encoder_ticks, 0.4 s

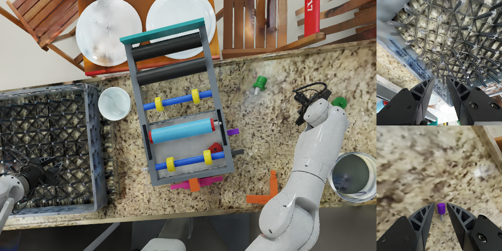R joints -169 55 96 -37 86 8 48, 553 -519 17, 25 -8 -97, 74 -63 24, 27. L joints 83 43 -67 -119 76 -40 21, 346 366 168, 28 -13 -95, 42 91 0, 34. Camera 476 -204 1101, 0 12 -99, 1 -99 -12
121,2674,3139,1628,3027,2142,2590,27,2990,2542,1289,698,2916,1596,2282,34

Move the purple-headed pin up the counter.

125,2673,3140,1622,3027,2141,2581,0,2990,2542,1289,698,2916,1596,2282,33
